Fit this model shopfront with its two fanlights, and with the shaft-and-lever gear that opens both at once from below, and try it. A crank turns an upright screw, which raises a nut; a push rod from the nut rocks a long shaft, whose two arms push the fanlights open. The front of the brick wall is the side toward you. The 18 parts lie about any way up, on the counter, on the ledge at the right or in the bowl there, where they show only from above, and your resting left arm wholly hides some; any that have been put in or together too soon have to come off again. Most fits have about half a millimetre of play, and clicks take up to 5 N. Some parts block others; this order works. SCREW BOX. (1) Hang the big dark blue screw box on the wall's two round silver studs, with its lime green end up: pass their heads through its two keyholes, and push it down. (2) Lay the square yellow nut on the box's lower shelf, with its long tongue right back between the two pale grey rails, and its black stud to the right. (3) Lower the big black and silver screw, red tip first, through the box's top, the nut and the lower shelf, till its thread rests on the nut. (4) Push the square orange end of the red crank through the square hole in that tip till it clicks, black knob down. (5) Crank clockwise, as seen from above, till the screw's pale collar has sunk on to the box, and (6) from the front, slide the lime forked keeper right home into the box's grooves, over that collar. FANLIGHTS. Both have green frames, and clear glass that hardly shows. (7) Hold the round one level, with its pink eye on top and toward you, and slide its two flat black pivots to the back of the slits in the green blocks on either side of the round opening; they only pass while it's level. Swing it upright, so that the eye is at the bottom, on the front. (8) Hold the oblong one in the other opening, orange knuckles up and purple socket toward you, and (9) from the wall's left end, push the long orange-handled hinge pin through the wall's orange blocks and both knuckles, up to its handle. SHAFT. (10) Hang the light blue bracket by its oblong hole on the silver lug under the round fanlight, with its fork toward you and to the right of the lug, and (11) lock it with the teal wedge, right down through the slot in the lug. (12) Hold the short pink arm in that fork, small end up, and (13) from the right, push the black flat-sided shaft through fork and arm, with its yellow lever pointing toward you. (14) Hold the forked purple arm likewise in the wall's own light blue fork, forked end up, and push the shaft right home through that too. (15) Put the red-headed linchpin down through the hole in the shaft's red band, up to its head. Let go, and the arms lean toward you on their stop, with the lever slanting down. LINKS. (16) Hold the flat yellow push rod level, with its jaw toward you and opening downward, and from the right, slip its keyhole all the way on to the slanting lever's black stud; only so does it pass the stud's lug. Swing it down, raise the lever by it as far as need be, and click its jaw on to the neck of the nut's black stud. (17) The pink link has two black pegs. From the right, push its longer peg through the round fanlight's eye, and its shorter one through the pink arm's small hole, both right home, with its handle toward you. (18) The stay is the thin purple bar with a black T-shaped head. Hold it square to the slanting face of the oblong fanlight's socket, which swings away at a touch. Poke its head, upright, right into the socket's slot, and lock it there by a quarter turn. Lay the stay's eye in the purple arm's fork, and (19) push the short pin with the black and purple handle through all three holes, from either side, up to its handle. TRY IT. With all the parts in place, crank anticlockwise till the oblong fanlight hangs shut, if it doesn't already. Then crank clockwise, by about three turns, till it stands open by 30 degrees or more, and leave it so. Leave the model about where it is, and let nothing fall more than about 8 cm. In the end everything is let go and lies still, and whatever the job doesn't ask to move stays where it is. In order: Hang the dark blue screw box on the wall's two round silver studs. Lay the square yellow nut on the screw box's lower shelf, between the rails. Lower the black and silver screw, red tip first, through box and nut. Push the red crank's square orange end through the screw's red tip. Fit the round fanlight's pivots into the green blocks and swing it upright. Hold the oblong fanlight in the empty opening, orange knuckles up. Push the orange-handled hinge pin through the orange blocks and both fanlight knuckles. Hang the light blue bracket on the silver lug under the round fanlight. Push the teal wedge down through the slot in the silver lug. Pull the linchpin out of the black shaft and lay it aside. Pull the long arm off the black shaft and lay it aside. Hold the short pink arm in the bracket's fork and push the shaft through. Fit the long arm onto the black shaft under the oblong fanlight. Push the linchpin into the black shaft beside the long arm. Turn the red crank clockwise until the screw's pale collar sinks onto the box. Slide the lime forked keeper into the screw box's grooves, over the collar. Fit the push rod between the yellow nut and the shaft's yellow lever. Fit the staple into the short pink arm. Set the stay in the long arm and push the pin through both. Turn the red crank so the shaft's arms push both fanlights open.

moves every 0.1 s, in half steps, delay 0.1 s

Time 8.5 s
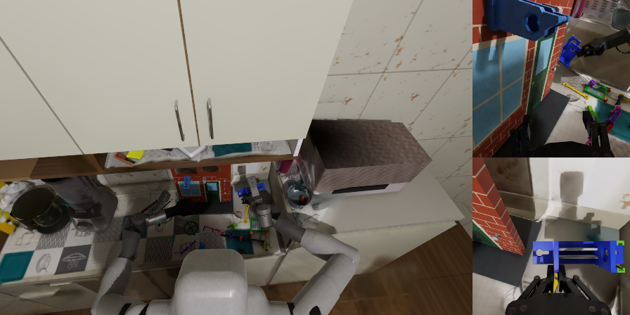C551 R519774411475560576593494535006e599718314 L453775398587517546549473417073e390754288

R489480459532464479495
R487480461534464477495
R489480465534468475495
R487482469534470473495
R482482470537472471495
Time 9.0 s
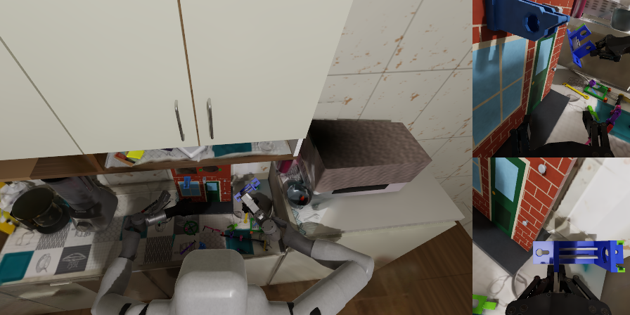C551 R516768402460541582573460556006e606715306 L453775398587517546549473417073e390754288

R482486474537476469495e507506487
R478488476537476469495e503510490
R476492480537480469495
R473494484537482467495
R463496487539484467495
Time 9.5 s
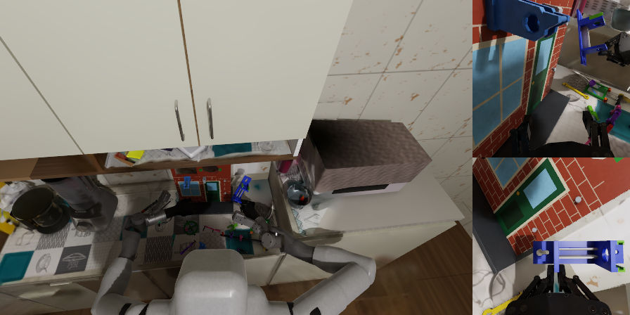C551 R510764396452525584543423547006e607716304 L453775398587517546549473417073e390754288

R460494493541486467495
R454500496541488467495
R452500502541490467495e467530529
R454502502534494473495e466532525
R461506505528498478495
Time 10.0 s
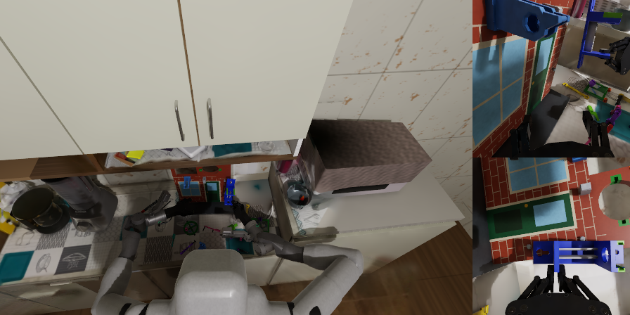C551 R500762395448508585511402516006e601719311 L453775398587517546549473417073e390754288

R468504503523496484495
R474504504517498487495
R486500505509500493495
R492498501
hold
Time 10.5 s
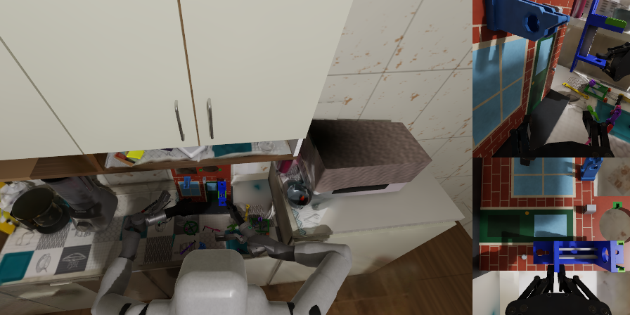C551 R493763396447501585500400501006e595724315 L453775398587517546549473417073e390754288

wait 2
Re506524480
Re509546461
R508504501e510556451
R506502501e506558448
R508506501e503562442
